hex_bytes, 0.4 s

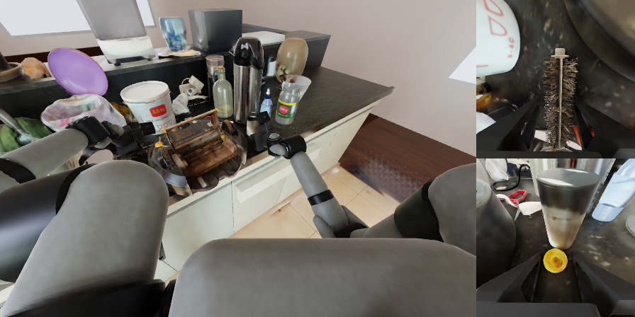R 79 443 562, -39 48 79, 90 -1 44, 56. L -397 434 477, 0 90 44, 49 38 -78, 53. Base. Camera 458, 0 72 70, 100 0 0

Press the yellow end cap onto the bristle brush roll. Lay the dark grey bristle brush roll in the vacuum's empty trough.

81A7F180281A81F7FDFFF8007F47FC800800800FFF800800800
